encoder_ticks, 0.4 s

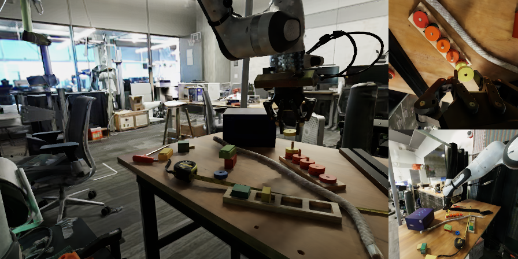R joints 5 28 -3 -101 1 139 -13, 701 26 101, 16 -2 -99, -25 97 -6, 36. Camera 61 -304 257, 63 75 -21, 76 -65 -3
2103,2364,2017,894,2060,3628,1897,36

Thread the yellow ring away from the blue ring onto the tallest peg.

2085,2405,2033,928,2076,3638,1860,0
